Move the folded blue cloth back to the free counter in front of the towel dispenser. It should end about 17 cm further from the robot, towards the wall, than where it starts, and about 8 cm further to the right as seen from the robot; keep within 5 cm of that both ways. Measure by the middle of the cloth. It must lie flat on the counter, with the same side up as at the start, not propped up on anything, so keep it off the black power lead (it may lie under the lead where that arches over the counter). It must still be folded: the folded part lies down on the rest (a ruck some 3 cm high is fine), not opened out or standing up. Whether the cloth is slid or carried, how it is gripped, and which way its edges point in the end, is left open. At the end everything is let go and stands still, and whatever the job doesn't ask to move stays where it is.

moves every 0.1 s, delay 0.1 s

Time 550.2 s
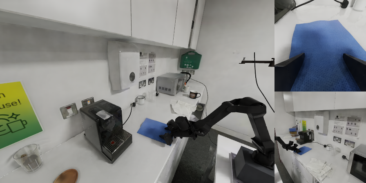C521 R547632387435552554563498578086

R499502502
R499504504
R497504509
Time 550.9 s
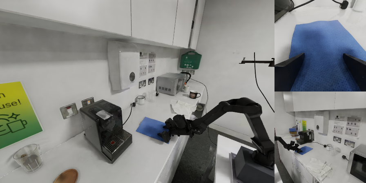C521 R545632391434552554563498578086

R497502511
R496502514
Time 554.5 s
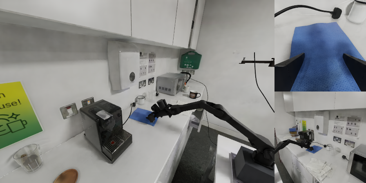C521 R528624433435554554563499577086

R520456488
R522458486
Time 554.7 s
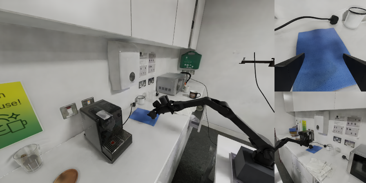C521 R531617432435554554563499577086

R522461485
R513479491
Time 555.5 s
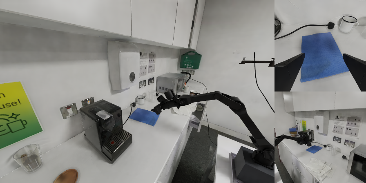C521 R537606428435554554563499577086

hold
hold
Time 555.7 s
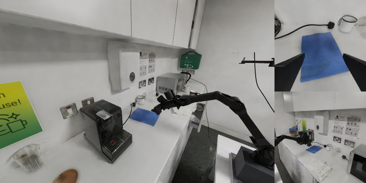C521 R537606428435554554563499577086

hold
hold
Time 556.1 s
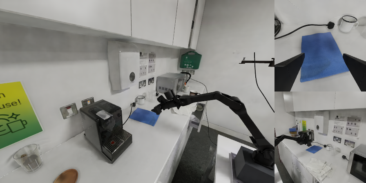C521 R537606428435554554563499577086

hold
hold
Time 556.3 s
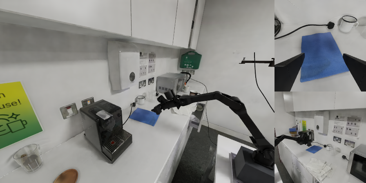C521 R537606428435554554563499577086

hold
hold
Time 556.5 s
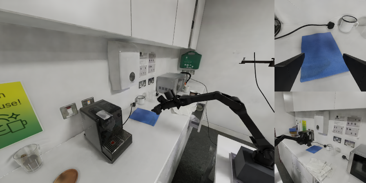C521 R537606428435554554563499577086

hold
hold
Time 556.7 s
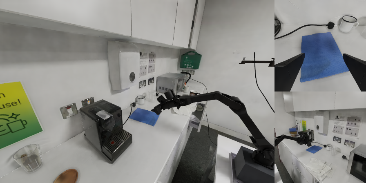C521 R537606428435554554563499577086

done
